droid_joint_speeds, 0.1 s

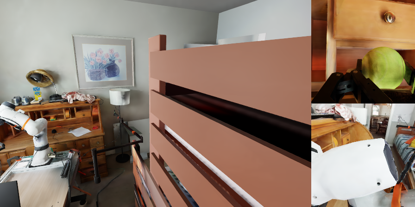R joints 89 57 -64 -115 -1 209 53, 655 450 283, 89 29 -35, -32 95 0, 63. Camera -1668 -699 1016, 92 -27 -28, -28 -96 0

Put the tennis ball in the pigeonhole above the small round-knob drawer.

[-0.11, 0.26, -0.01, 0.25, 0.18, -0.01, 0.05, 0.74]
